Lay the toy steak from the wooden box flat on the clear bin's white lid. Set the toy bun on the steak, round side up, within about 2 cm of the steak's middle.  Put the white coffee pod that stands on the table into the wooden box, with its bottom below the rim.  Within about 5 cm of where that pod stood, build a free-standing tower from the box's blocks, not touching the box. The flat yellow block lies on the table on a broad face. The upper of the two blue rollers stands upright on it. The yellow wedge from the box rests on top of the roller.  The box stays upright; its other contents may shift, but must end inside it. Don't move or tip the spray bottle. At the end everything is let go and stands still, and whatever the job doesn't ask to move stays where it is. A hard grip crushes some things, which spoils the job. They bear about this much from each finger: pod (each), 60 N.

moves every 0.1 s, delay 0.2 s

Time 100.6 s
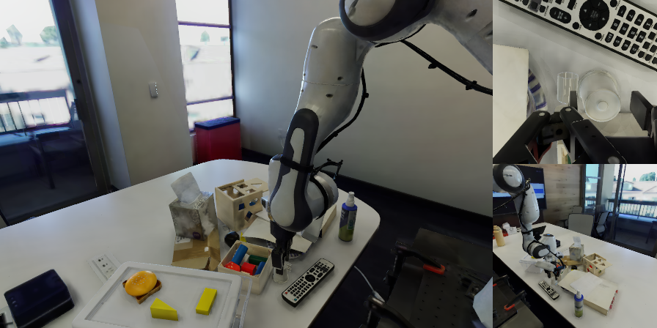C522 R522647409502600500460501408056e557483375

R495509503500500501460
R497508503499500500460
R498505502499500500460
R499501502500500500460
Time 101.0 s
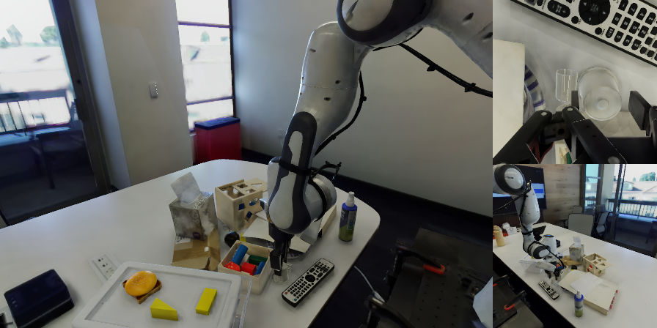C522 R520649409501600500460501408049e556484375

R500499500500500500466
R501499499500500500467
R502499499500500500467
R502499499500500500467
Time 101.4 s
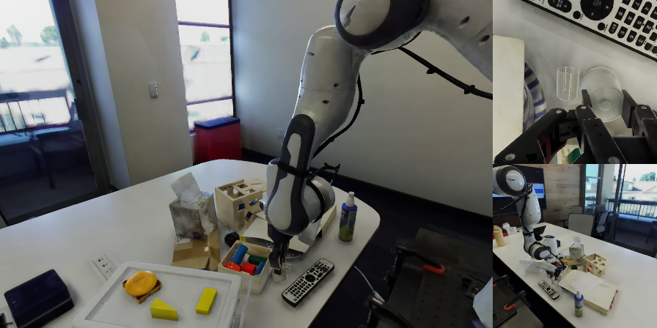C522 R520650410500600500460500408033e556486376

R502499499
R502499499
R502499499
R502499499
R502499499
R502499499
R501499498
R501499498
R501499498
R501499499
R501499499
R501499499
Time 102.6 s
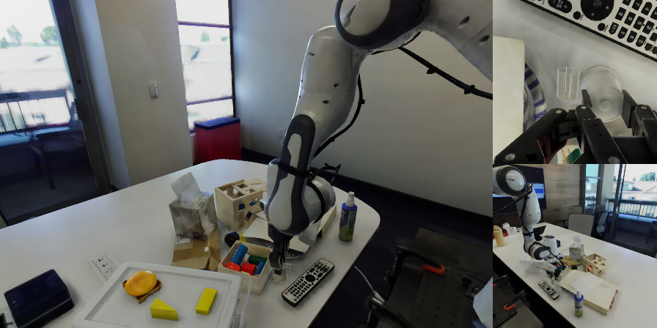C522 R520650410500600500460500408033e556486376

R501499499
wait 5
R502492498
R505486496
R508466494
R510448494
R511432494
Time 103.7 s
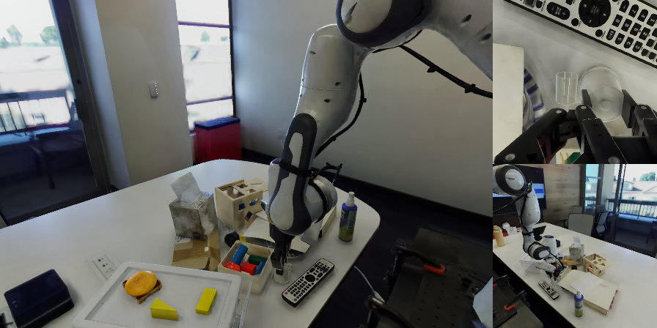C522 R521650409501600500460500408033e557485376

R514422493
R499432494
R484446495
R481466496
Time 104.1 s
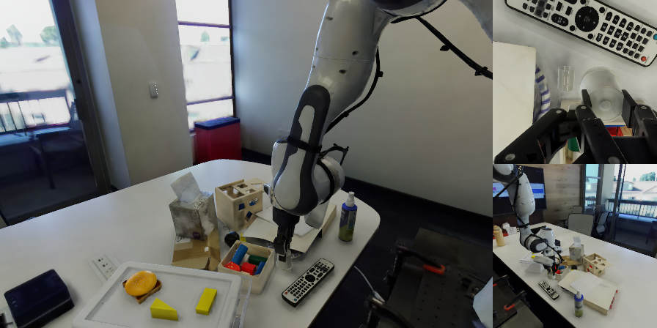C522 R523636408500600500460500409033e562473371

R472490498
R467507500
R462517504
R466518508
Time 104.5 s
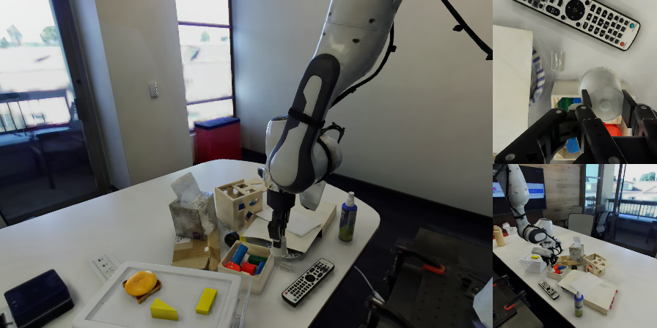C522 R517622405499600500461499408033e567464364

R468520509
R471519510
R473517510
R475515510
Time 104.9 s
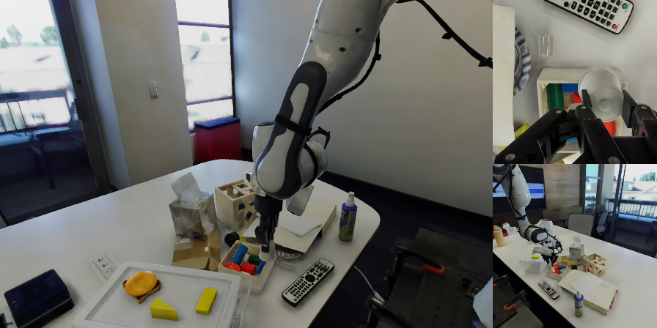C522 R509626404499600499461499408033e563468364

R478513509
R480512508
R482511508
R484510507
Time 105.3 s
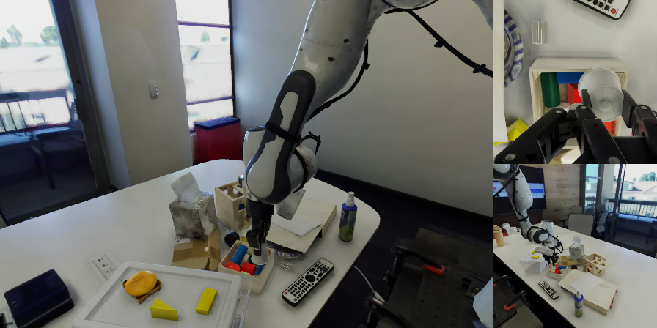C522 R504628405499600499461499408033e560471365

R485509507
R487508507
R488507507
R489507507
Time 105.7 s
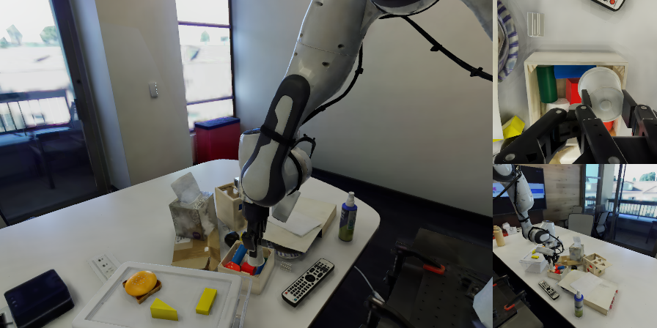C522 R502630405499600499461499408033e558473365

R490506506
R491506506
R492505506
R493505506
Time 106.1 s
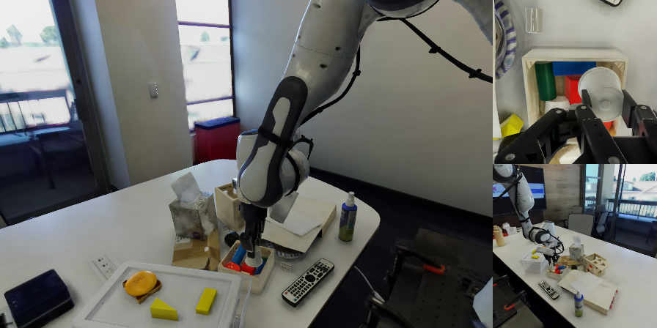C522 R500630405499600499461499408033e557474365

R493505506
R493505506
R493504505
R495504503
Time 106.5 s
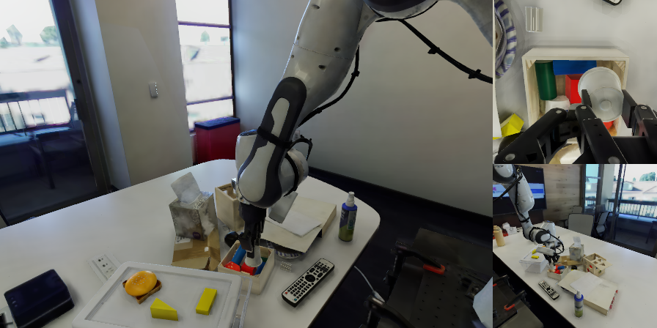C522 R500631406499600499460499408033e557475365

R498502502
hold
hold
R502499500
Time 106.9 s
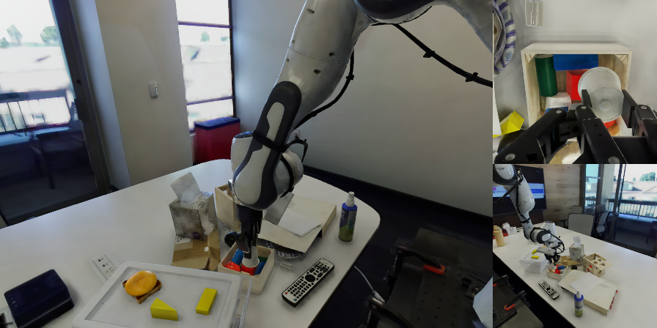C522 R498632407500600500460500408033e555476365

hold
R501499499
R501499499
R501499499
R501499499
R501499499
R501499499
R501499499
R501499499
R501499499
R501499499
R501499499
R501499499
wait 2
R500498499
R500498499
R499502499
R500506500
R500510500
R499513501
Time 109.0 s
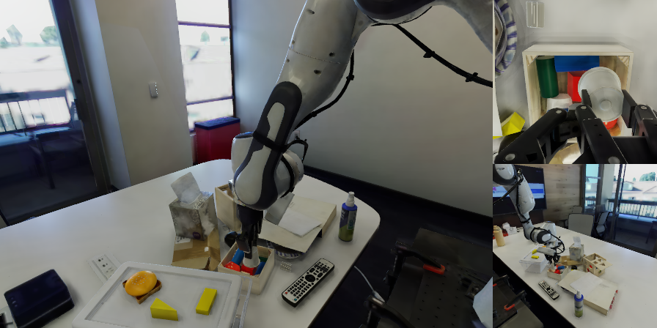C522 R499632407501600500460500408033e555476365

R498516501502500501490
R497519502
R496520502
R496520503
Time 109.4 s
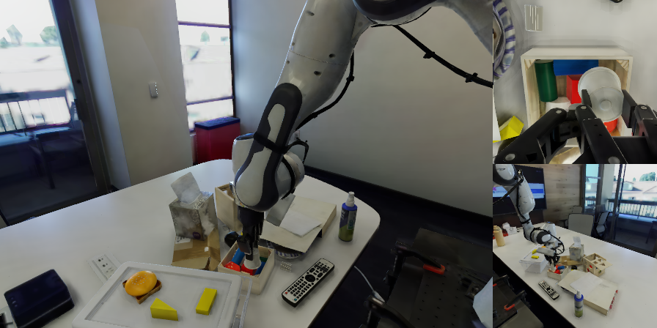C522 R499633406501600500460500408033e555477365

R495518503
R494516504
R493516505
R492515505
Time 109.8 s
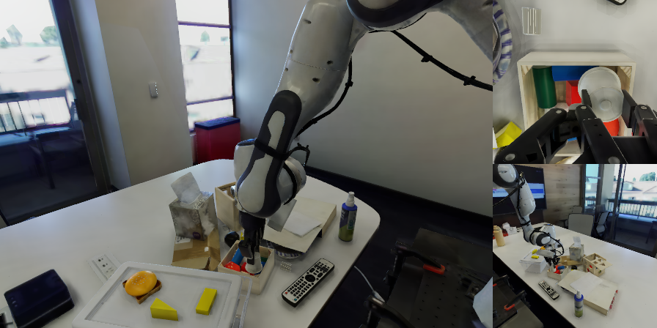C522 R500637406501600500460500408033e554479366

R492514505
R491513506
R491512506
R491511506
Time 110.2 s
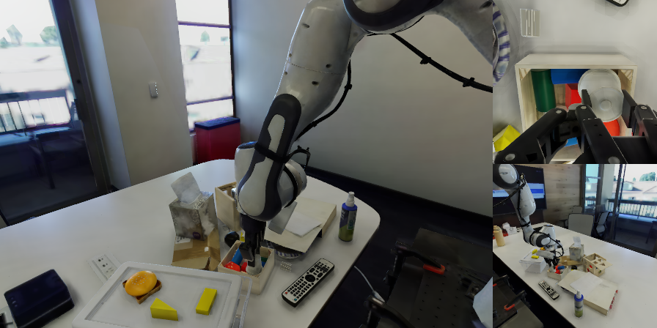C522 R501638405501600500460501408033e553480366

R491511506
R492510506
R493509504
R495507503502500500519
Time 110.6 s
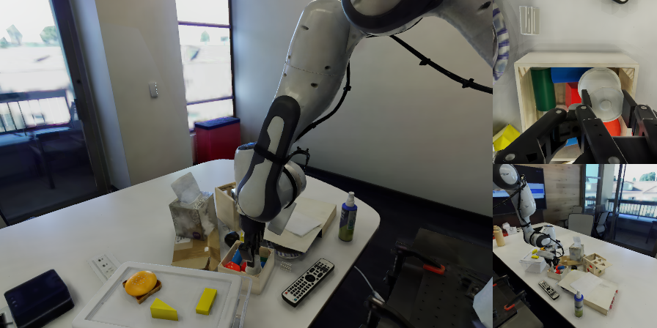C522 R500639406501600501460501408033e553481366

R497504502501500500519
R498501501501500500519
R500499501501500500513
R502498500
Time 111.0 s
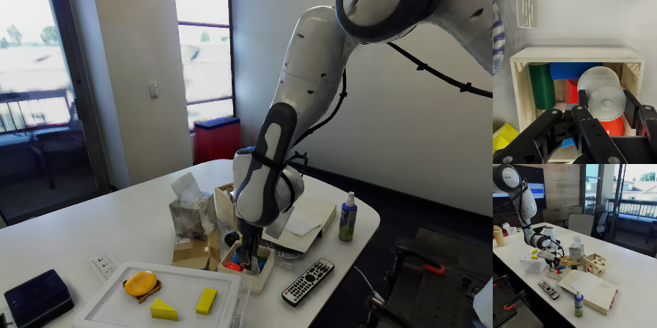C522 R498641407500600501460501408043e551483367

R503498500
R503498500
R503498500
R503498499
